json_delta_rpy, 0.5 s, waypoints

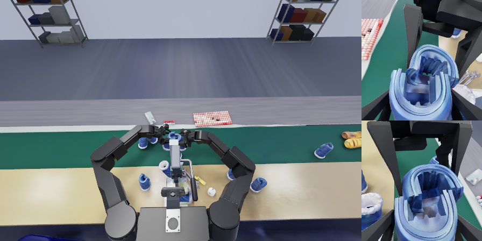R 514 -23 278, 22 86 -46, 98 -18 12, 63. L 528 20 284, 7 -84 -53, -100 -8 0, 66. Camera -115 -26 1227, 64 -2 -77, -3 -100 0

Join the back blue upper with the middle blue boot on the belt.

{"right": {"position": {"x": -4.2, "y": 7.7, "z": 2.2}, "rotation": {"roll": 0.5, "pitch": 0.7, "yaw": 0.8}, "grip": 0.22}, "left": {"position": {"x": -4.2, "y": -7.4, "z": 2.6}, "rotation": {"roll": -0.7, "pitch": -0.7, "yaw": -1.0}, "grip": 0.26}}
